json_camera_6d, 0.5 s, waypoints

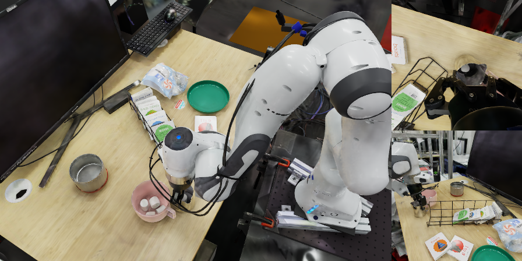R -49 215 1041, -2 57 82, -26 79 -56, 72. Camera 1030, 1 -58 -82
{"arm": {"position": [-0.049, 0.215, 1.041], "rotation": [0.965, 0.224, -0.133, -0.260, 0.788, -0.558], "gripper": 0.072}}

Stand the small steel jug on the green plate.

{"arm": {"position": [-0.033, 0.137, 0.927], "rotation": [0.965, 0.213, -0.155, -0.263, 0.791, -0.553], "gripper": 0.060}}
